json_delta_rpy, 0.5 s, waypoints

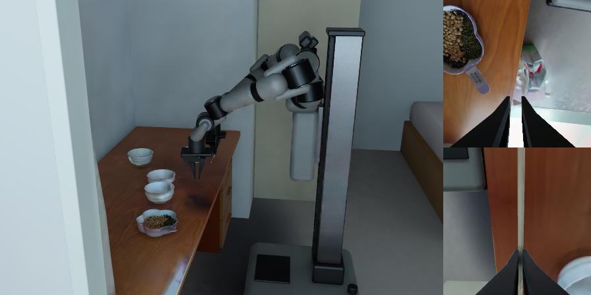R 364 -198 89, -2 0 -100, 100 -2 -2, 4. L 344 346 209, 0 0 -100, -99 -14 0, 10. Camera 70 1790 845, 12 -93 -34, -99 -13 0

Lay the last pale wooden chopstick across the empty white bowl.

{"right": {"position": {"x": 76.3, "y": -80.7, "z": 10.0}, "rotation": {"roll": -0.5, "pitch": -0.6, "yaw": -0.6}, "grip": 0.00}, "left": {"position": {"x": 0.1, "y": -0.1, "z": 0.0}, "rotation": {"roll": 0.0, "pitch": -0.1, "yaw": 0.2}, "grip": 0.13}}
